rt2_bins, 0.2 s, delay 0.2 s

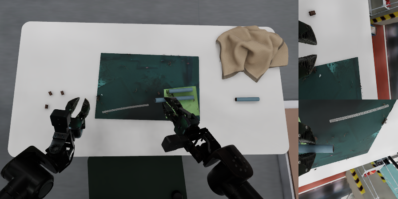R 427 -153 85, 77 37 -52, 63 -29 72, 17. L 465 182 58, 79 -14 -60, -22 -98 -5, 21. Camera 308 -34 850, 17 -7 -98, -10 -99 5

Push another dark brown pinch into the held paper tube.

0 128 128 128 128 128 128 226 133 149 124 125 125 166 195
